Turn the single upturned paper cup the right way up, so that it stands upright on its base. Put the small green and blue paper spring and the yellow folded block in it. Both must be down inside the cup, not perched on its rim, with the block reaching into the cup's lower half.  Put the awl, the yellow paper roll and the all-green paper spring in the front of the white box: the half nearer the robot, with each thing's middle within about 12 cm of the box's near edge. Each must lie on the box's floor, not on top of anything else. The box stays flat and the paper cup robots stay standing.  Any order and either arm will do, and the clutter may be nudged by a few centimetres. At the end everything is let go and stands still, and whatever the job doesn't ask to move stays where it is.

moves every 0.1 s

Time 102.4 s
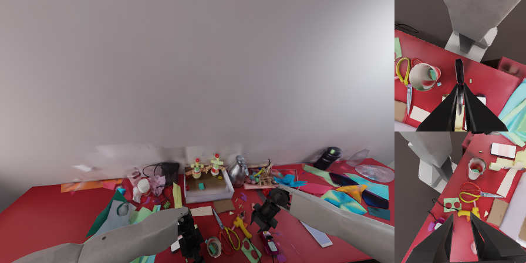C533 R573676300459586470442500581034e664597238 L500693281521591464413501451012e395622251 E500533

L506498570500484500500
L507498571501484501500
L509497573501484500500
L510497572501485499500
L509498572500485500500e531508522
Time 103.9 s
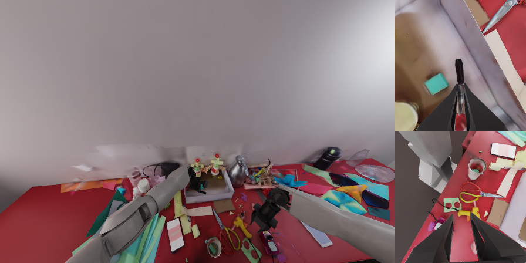C533 R573676300459586470442500581034e664597238 L507714365538591485462501408012e440627282 E500533

L502520499
L501513500
L500510501
L500506500
L502501500
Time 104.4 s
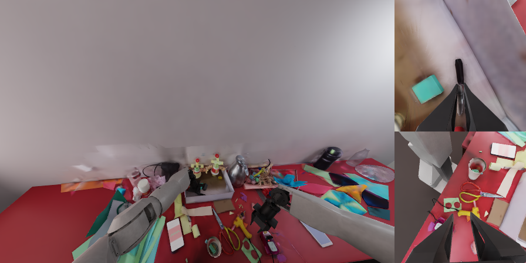C533 R573676300459586470442500581034e664597238 L506721365538591485462500407012e445629282 E500533

L502499500
L501498501
L500498501
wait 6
L500499500500500500515
L500499500500500500515
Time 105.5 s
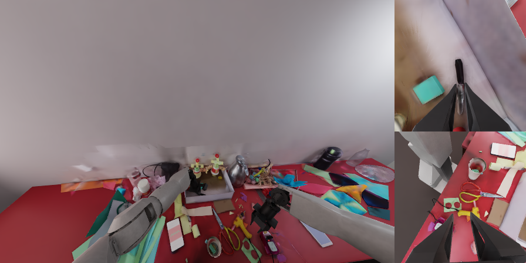C533 R573676300459586470442500581034e664597238 L506721365538591485462501408017e445629282 E500533

L501499500500500500509
hold
hold
hold
L499488500
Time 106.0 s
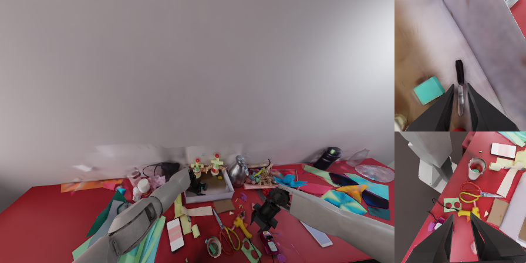C533 R573676300459586470442500581034e664597238 L507720365538591485462501408026e444628282 E500533

L499476500
L500454500497500492500
L497440502494499486500
L483443499493492480500
L471455491493486477500
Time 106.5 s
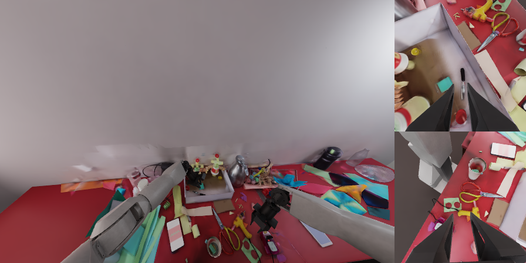C533 R573676300459586471442500581034e664597238 L507694366560578483467504406026e432627279 E500533

L459481480494481484506
L460507475495484495506
L465511474497484497500
L476501482498486496500
L471497483499484496500
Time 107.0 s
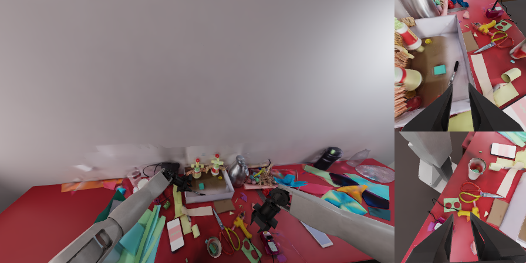C533 R573676300459586470442500581034e664597238 L491692358572569499497502400031e414632259 E500533

L470499486499484498500e477505462
L465502482498483499500e476505456
L471507479497485499500
L471507476497484499508
L473503480497485500508
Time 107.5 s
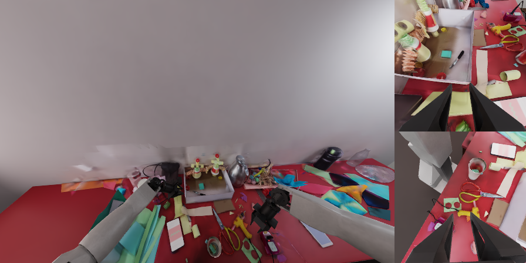C533 R573676300459586470442500581034e664597238 L476692353571568520526501404036e403633241 E500533

L470502481498483501500
L470502483498484502500
L468502481497483503500
L473504480496486503500
L471505479497484503500
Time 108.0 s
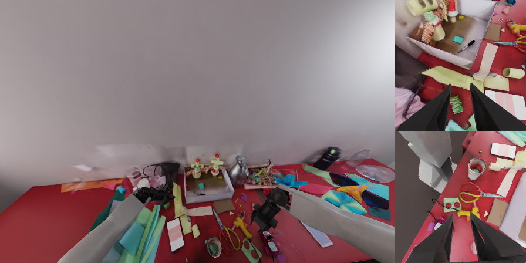C533 R573676300459586470442500581034e664597238 L461692347559571538553501415038e396632225 E500533

L474503483498485503500
L471512481496483511506
L468521479495481518506
L482522484496488520500
L497523490495496518500
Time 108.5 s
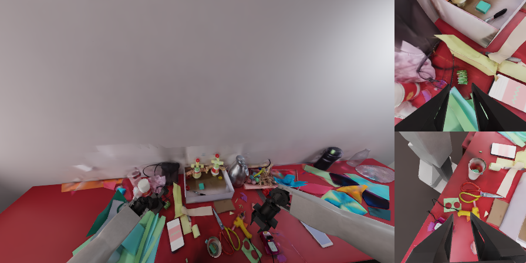C533 R573676300459586470442500581034e664597238 L447701339526585546572514432043e395632215 E500533

L505515498497499512500
L501504506500499508500
L497502505500499507500
L497505501498499506500
L499502500499499503500
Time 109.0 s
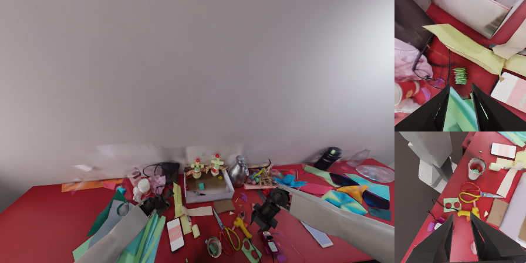C533 R573676300459586470442500581034e664597238 L448705340514589544570522432043e398634218 E500533

hold
L500498500
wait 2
L499502500
L499505500499499501500
L499506500
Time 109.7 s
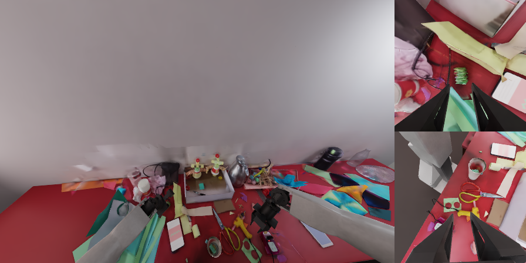C533 R573676300459586470442500581034e664597238 L447707340513589543571522433043e399635219 E500533

L499506501499499500500
L500504501
L500504501499499500500
L500504501499499501500
L500506501
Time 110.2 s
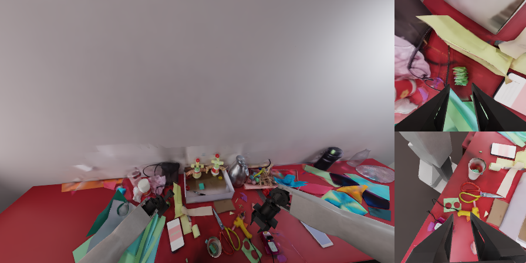C533 R573676300459586470442500581034e664597238 L447710340511590542572522434043e400636219 E500533

L500507500500499501500
L500504500
L501504501
L501505502
L501507503
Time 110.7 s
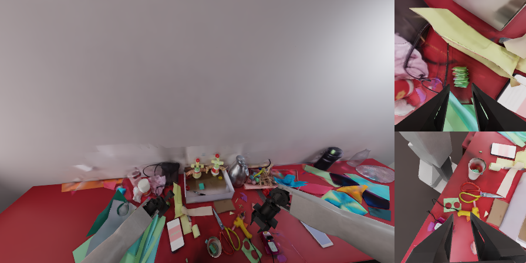C533 R573676300459586470442500581034e664597238 L446713341510590542572522435043e402637220 E500533

L503505504
L502504504
L502505504e500498507
L502505504e500498507
L501505504
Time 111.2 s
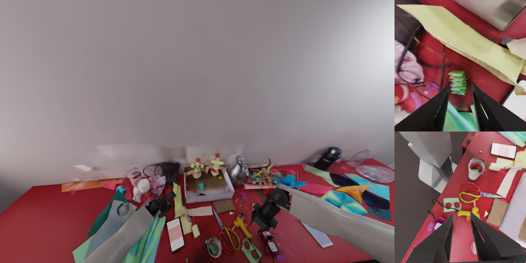C533 R573676300459586470442500581034e664597238 L448717342510590542572523434043e403638222 E500533

L500504505
L500505505
L503504504
L503504503
L502504503
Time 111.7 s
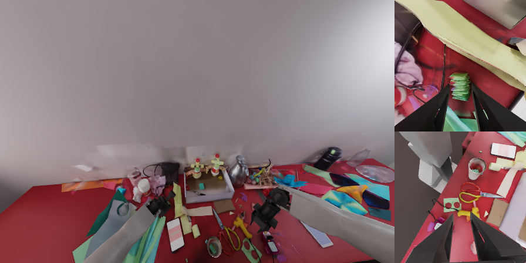C533 R573676300459586470442500581034e664597238 L447719344510590542572523435043e404638224 E500533

L501503503
L502502502
L502500502
L502500501
hold
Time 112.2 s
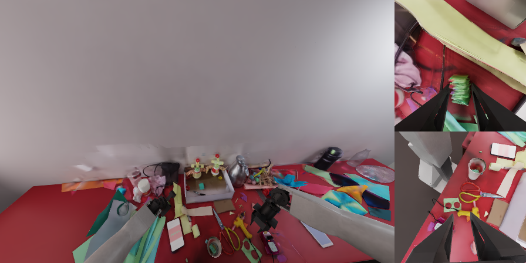C533 R573676300459586470442500581034e664597238 L448720344510590542572522435043e405639224 E500533

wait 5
L500499500500500500495
L500498500500500500495
L500498500500500500492
L500498500500500500492
L500499500500500500492
